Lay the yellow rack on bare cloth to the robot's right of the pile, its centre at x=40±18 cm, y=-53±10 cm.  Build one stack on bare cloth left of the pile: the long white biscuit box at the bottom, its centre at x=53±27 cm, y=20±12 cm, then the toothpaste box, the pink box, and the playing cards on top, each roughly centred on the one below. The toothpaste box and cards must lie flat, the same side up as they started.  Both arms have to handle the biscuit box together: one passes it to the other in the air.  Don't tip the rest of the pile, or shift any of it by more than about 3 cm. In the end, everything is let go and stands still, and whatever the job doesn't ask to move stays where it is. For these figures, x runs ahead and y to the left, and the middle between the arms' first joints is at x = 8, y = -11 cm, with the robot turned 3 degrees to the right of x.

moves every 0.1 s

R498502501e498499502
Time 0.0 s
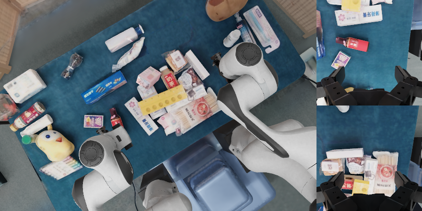C588 R560771289501600500557499418085e625685192 L456771220502600499555498416085e521685122

R491507504501502498500e493495509
R481514507502504496500e486490518
R470522509504505494500e478485528
R461528508505506494500e472485534
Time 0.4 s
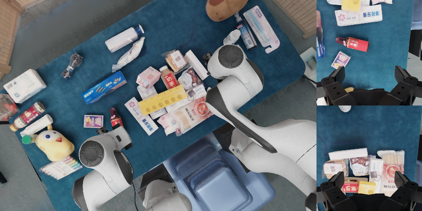C588 R554776290506600503553499415085e621682197 L456771220502600499555498416085e521685122

R455535503505506495500e467486538
R449541497504506496500e463488541
R445545490504505498500e460492543
R443547482503504500500e459496542
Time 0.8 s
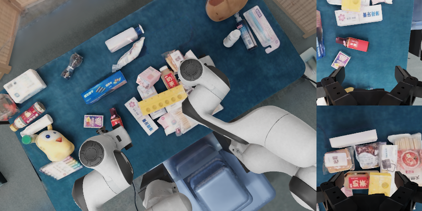C588 R530795287512599508546502411085e604677215 L456771220502600499555498416085e521685122

R445548473501504501500e459501538
R450547467500504502500e460504535
R455541465499503503500e465507530
R464534466498502503500e472507524
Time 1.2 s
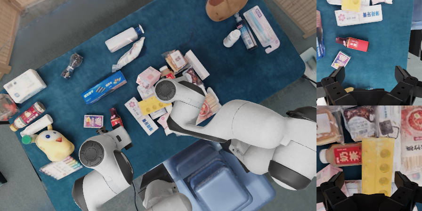C588 R510814272509599507541503409085e590679228 L456771220502600499555498416085e521685122

R475525473498502502500e479507517
R485514485e487504510
R494505495e496502504
hold
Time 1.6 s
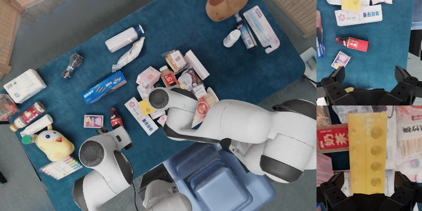C588 R505819266508600505540502408085e584680232 L456771220502600499555498416085e521685122

hold
hold
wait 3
R498504500499501500500
R496508500497501500500
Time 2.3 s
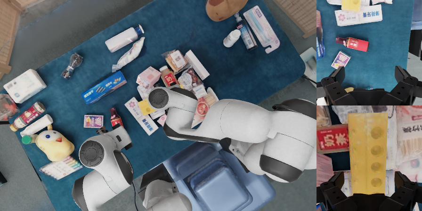C588 R505820266508600505539501408085e584681232 L456771220502600499555498416085e521685122

R495514500
R495514500
R497512500
R498509500499500501500
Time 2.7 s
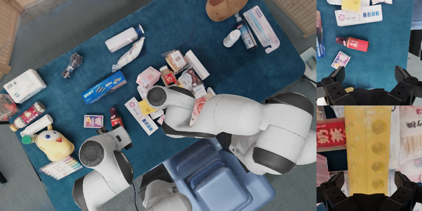C588 R504825266508600503539499408085e580682237 L456771220502600499555498416085e521685122

R498507501
R499507501
R500507501
R500508501
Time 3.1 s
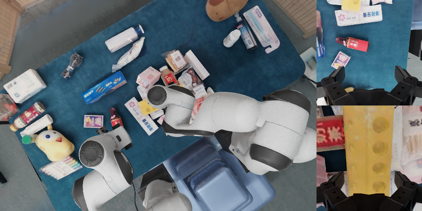C588 R504827266507600502539499408085e578683238 L456771220502600499555498416085e521685122

R500506500
R499503500500500500460
R499501500500500500460
R500501500500500500460
